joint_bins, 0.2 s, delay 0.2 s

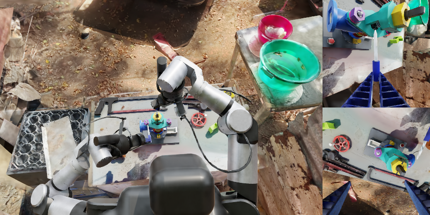R joints -114 -36 71 -60 -102 97 122, 456 -33 327, 0 1 -100, -37 93 1, 103. L joints -23 60 -12 -138 76 67 21, 326 74 231, 34 -65 -68, 6 -71 70, 13. Camera 18 17 1204, 44 -1 -90, -6 -100 -2

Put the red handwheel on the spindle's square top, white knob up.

130 120 128 127 129 129 128 255 108 122 115 131 124 140 119 0
